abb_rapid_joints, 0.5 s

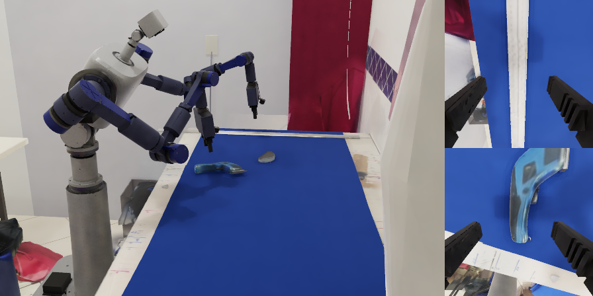R joints -15 120 44 -82 9 122 36, 355 90 112, 14 5 -99, 36 -93 1, 66. L joints -3 47 -52 -84 -59 107 -23, 524 587 105, 14 0 -99, -1 -100 0, 59. Camera 609 -1840 814, -10 93 -34, 99 10 0
T_ROB_R: MoveAbsJ [-14.9,119.8,44.4,-82.1,8.5,122.4,36.0], vmax, fine, tool0;
T_ROB_R: g_MoveTo 66.0;
T_ROB_L: MoveAbsJ [-3.2,46.8,-51.9,-84.4,-59.2,107.2,-23.3], vmax, fine, tool0;
T_ROB_L: g_MoveTo 58.6;

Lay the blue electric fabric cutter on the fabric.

Stop;
